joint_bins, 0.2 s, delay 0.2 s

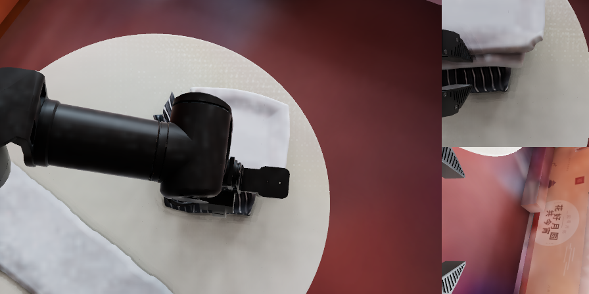R joints 5 -14 -21 -139 12 74 48, 478 -340 176, 77 21 -60, 26 -97 -1, 108. L joints -98 32 -108 -106 79 72 1, 434 110 86, 20 2 -98, -96 -21 -20, 33. Camera 200 32 957, 35 12 -93, 33 -94 0

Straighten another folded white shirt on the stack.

128 128 128 128 128 128 128 255 127 127 127 130 126 127 125 76
